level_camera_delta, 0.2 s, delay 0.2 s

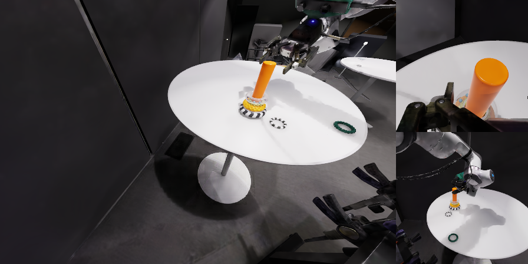R 246 154 448, -73 53 -43, -53 -3 85, 88. Camera 329, 1 73 69, 100 -1 0

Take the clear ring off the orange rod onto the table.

R527522512497497499500
